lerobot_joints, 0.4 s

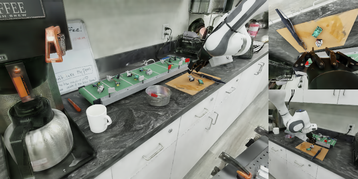R joints -29 13 19 -140 4 179 -12, 589 -103 67, 45 -3 -89, 8 100 0, 55. Camera 46 625 425, 75 -45 -49, -52 -86 -1
{"j1.pos": -28.9, "j2.pos": 12.9, "j3.pos": 18.8, "j4.pos": -139.9, "j5.pos": 3.7, "j6.pos": 179.4, "j7.pos": -12.2, "grip.pos": 62}

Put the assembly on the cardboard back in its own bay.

{"j1.pos": -23.6, "j2.pos": 19.5, "j3.pos": 13.5, "j4.pos": -139.4, "j5.pos": 3.0, "j6.pos": 186.0, "j7.pos": -11.5, "grip.pos": 61}
